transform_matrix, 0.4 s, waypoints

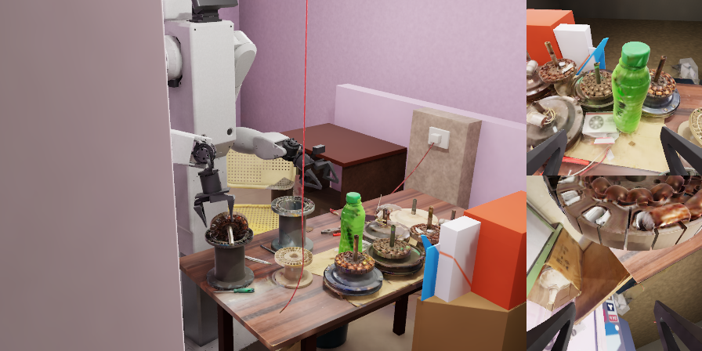R 437 -241 260, 28 0 -96, 64 75 19, 76. L 444 250 255, 93 -1 -38, -2 -100 -1, 89. Camera 1662 -1196 970, -69 64 -34, 68 73 0
right matrix: -0.715 0.640 0.281 0.437 0.667 0.745 0.000 -0.241 -0.209 0.187 -0.960 0.260; gripper: 0.076
left matrix: 0.378 -0.015 0.926 0.444 -0.015 -1.000 -0.010 0.250 0.926 -0.010 -0.379 0.255; gripper: 0.089

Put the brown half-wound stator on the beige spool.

right matrix: -0.675 0.625 0.393 0.379 0.678 0.735 -0.004 -0.205 -0.291 0.264 -0.920 0.297; gripper: 0.054
left matrix: 0.378 -0.016 0.926 0.445 -0.015 -1.000 -0.011 0.249 0.926 -0.010 -0.379 0.257
